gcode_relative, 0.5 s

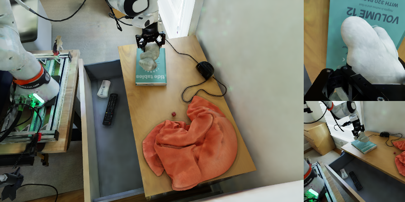R 531 147 95, 5 -22 -97, 99 11 3, 69. Camera 479 -539 843, 4 47 -88, 100 -6 1

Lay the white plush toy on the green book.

G91 G1 X-0.1 Y0.5 Z-22.9 A0.0 B0.0 C0.0 S29.0
